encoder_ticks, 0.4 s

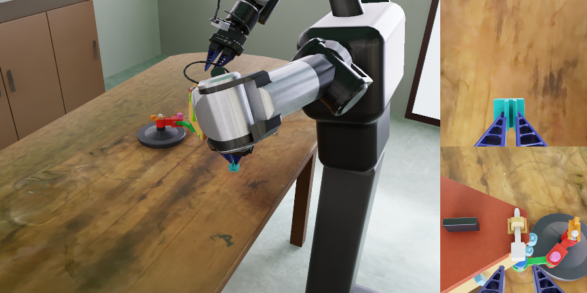R joints -104 -80 92 -107 45 -35 41, 431 -57 253, 23 73 -64, 97 -22 10, 25. L joints -39 91 -52 -141 81 46 109, 237 152 87, 8 -48 -87, -99 -16 0, 10. Camera -241 1130 788, 40 -76 -51, -88 -47 0
863,1141,3099,826,2563,1655,2513,25,1602,3082,1462,448,2967,2576,3293,10

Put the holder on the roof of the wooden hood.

1024,1147,3005,845,2442,1710,2324,30,1452,2980,1504,487,3063,2718,3313,0
